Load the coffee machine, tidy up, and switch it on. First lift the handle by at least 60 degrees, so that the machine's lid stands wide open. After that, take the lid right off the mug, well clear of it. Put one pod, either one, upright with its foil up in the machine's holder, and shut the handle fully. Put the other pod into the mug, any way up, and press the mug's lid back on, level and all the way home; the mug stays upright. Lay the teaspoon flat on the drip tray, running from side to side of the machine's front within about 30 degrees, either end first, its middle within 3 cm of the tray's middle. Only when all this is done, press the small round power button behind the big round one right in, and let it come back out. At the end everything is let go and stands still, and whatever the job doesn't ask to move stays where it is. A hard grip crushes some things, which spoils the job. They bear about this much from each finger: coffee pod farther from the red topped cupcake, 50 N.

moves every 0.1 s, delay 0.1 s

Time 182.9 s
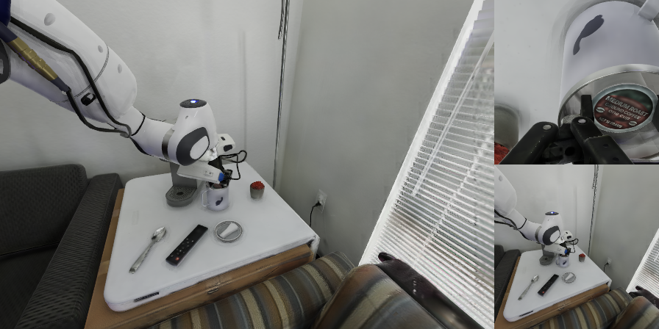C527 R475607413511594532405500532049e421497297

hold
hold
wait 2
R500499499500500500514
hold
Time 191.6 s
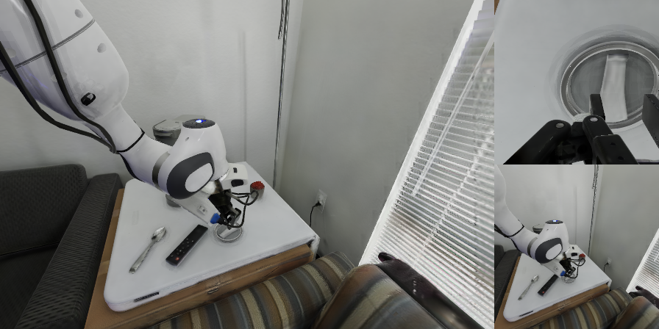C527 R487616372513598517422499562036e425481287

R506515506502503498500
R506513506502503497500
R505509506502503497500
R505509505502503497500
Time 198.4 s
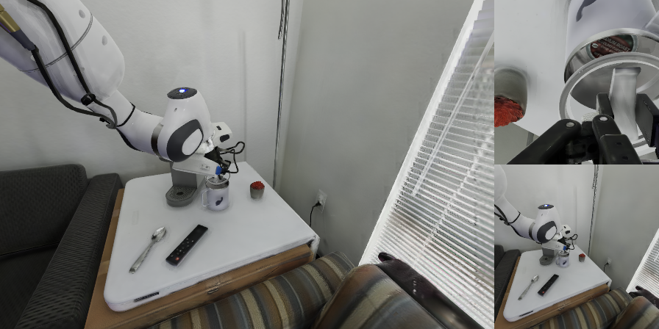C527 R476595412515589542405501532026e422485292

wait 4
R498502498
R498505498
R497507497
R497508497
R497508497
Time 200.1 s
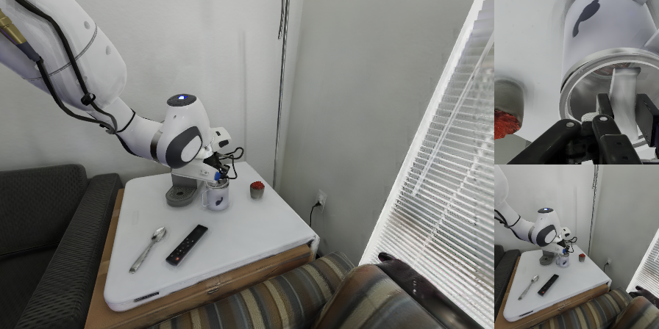C527 R475598411514589543405500532026e422487292

R499499493
R499499493
R499499493
R498499493
R498499493
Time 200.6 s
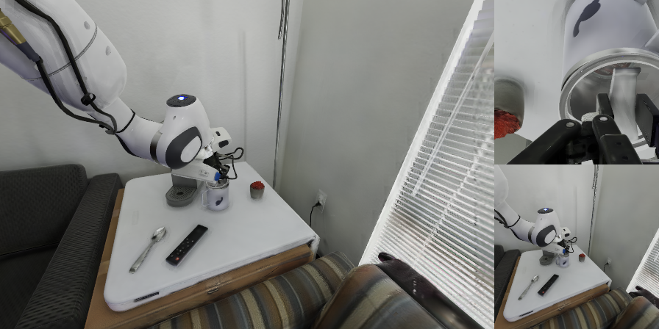C527 R475598410514589543405500532026e423486292

R499498495
R499498497
R500498498
hold
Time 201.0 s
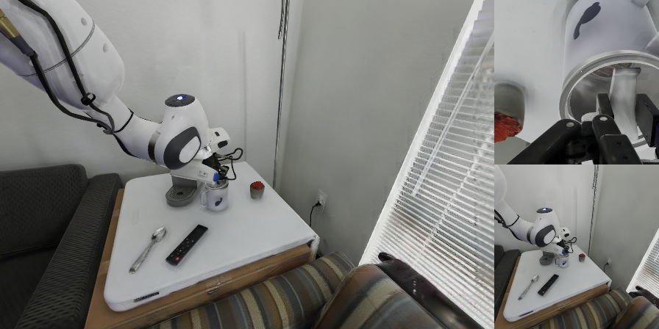C527 R474598409514589543405500532026e422485292

hold
hold
hold
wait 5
R501500501500500500514
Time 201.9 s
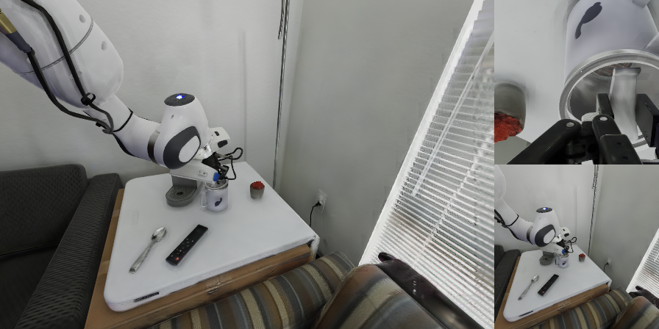C527 R474598409514589542405500532026e422485291

R500500502500500500512
R500500502500500500512
hold
hold
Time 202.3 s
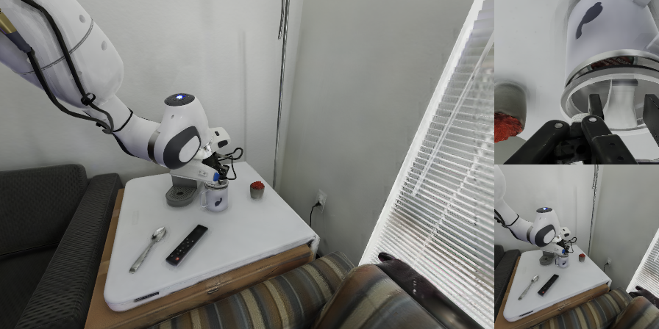C527 R474598409514589542405500532037e422485291

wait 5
R501502500
R501504499
R500506499
R500508499
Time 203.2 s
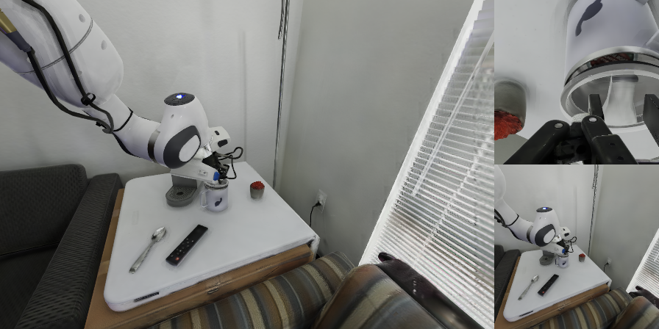C527 R474597409515589543405500532037e422485292

R499510500
R499511500
R499511500
R500511501
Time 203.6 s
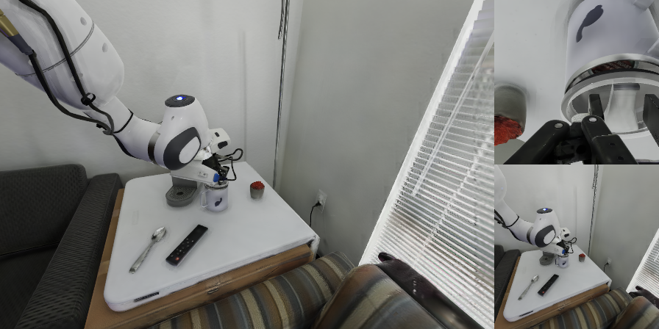C527 R474599408514590542405500532037e422485292

R500511501
R500509502
R500508502
R501507503
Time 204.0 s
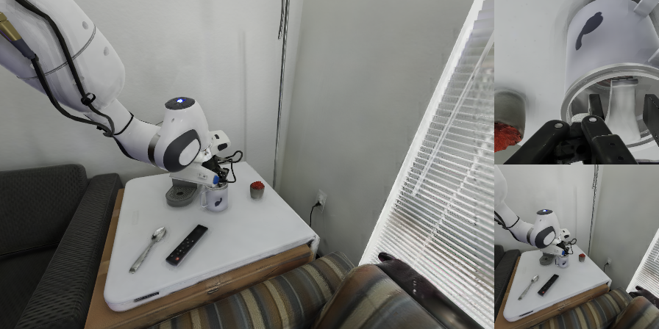C527 R474601408514590541405500532037e422486292

R501505503
R501504503
R501504503
R501504503
R501504503
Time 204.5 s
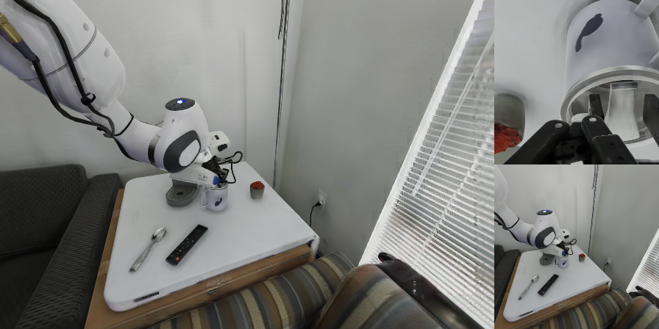C527 R474601408514590542405500532037e422486292

R500504502
R500504501
R499504500
R499504499
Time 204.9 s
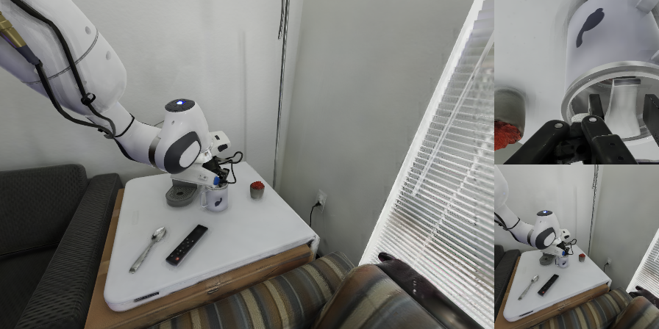C527 R474601409515589543405500532037e423487292

R499504499
R499504499
R499504499
R499504499
R498492498
R498479497
R490473486499498501500
R483467474499496501500
R477465466498495501500
R471471455498493501500
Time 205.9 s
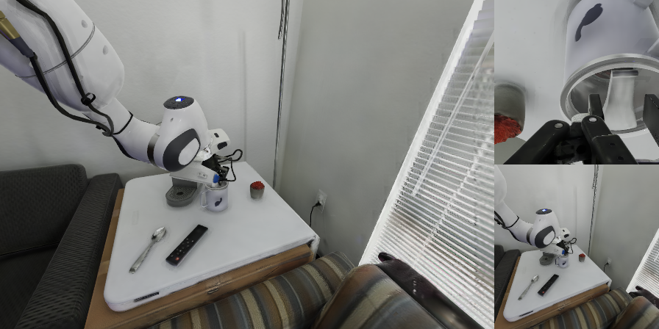C527 R474598408515589543405500531037e422484291

R467478448497493501500
R464485443497492501500
R470487452498493501500
R469487451498493501500
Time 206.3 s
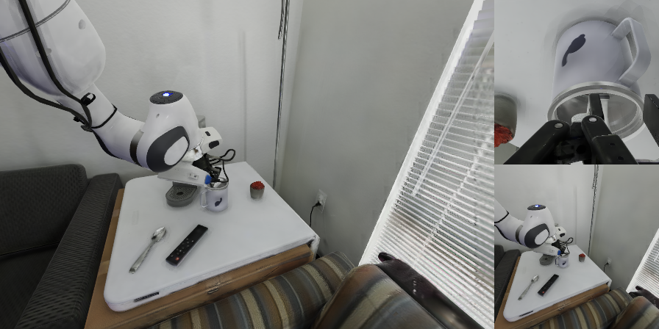C527 R467596399512590542404500526037e422475286

R468487450498493500500
R465487446498492500500
R471486455498493500500
R470486453498493500500
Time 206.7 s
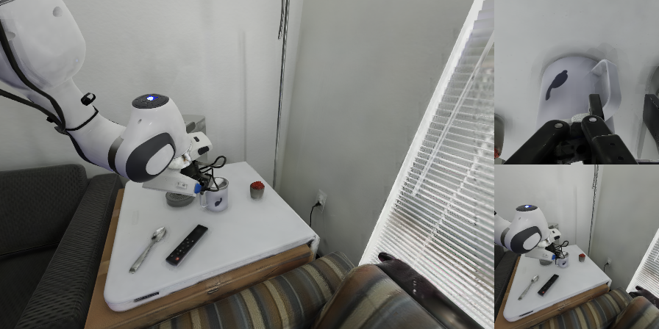C527 R460597389509590542402500521037e422470281

R470486451498493500500
R467487447498492500500
R472487455498493499500
R472487453498493499500
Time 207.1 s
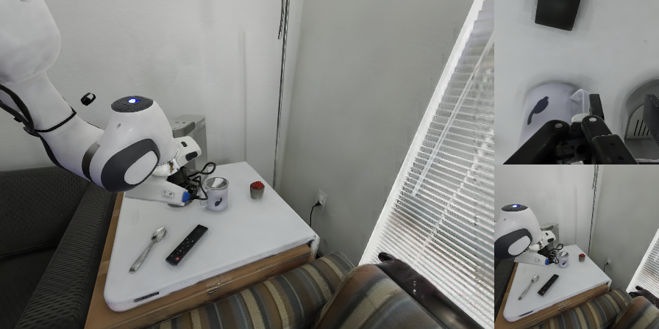C527 R453598379506591541401499516037e422465276

R471487451498492499500
R467488447498492499500
R474487455498493499500
R474488453498493499500
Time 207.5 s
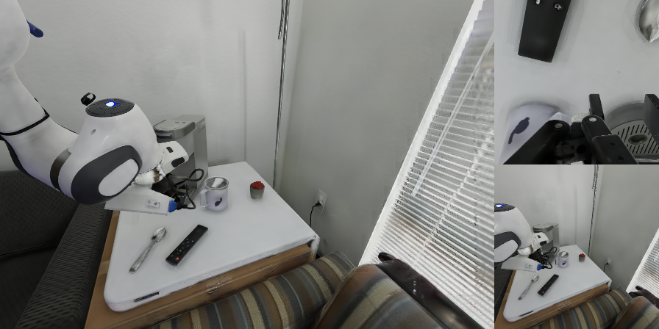C527 R446598370503591540401499510037e422461271

R472488452498493498500
R469490447498492498500
R475490455498493498500
R475495455498494498500
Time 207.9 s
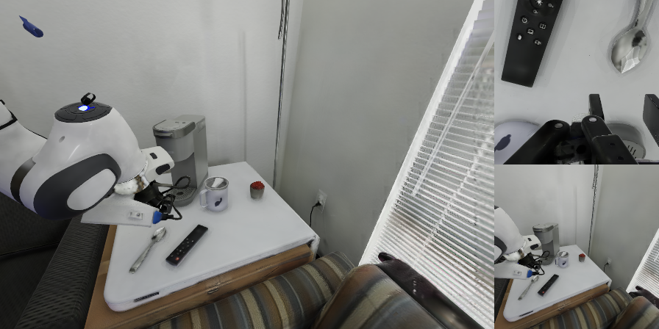C527 R439599360500592539400498505037e421457267

R478499457498494498500
R477502458498494498500
R480502460498495498500
R486499467499496498500
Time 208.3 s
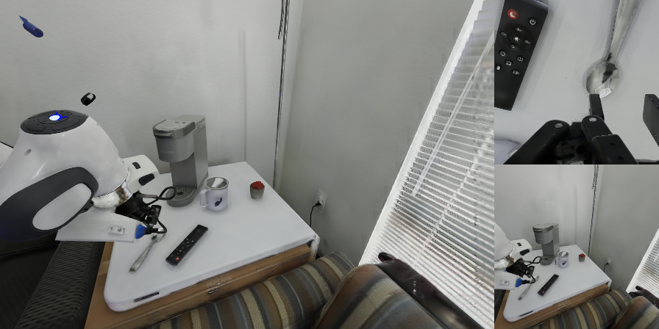C527 R433601352498592538400498500037e421456265

R491499472499497497500
R495500476499497497500
R496501479499498497500
R495502482499498497500
